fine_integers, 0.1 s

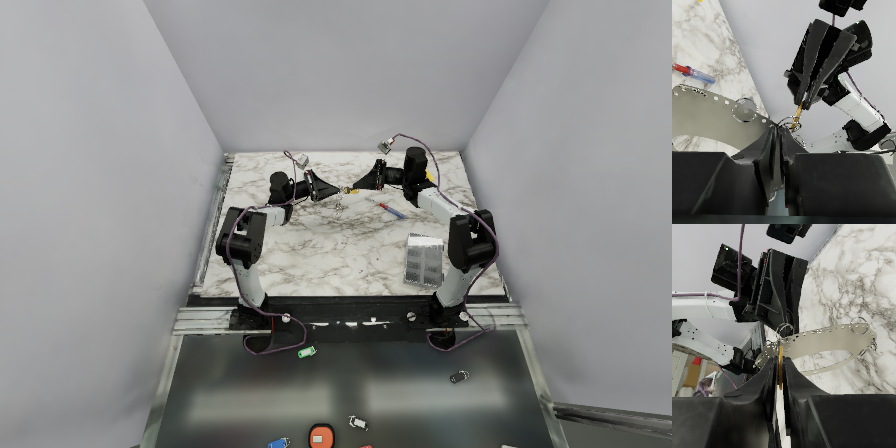R 390 -30 248, 19 98 -8, 62 -18 -76, 3. L 392 43 217, 33 -94 6, -29 -4 96, 3. Camera -169 50 952, 50 -1 -87, -1 -100 0
38962,-2992,24805,-16386,-4218,-6763,310,39154,4310,21696,15336,396,5001,279

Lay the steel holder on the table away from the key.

38545,-2872,24898,-16071,-5707,-8055,0,39148,4211,21879,15330,328,5033,0
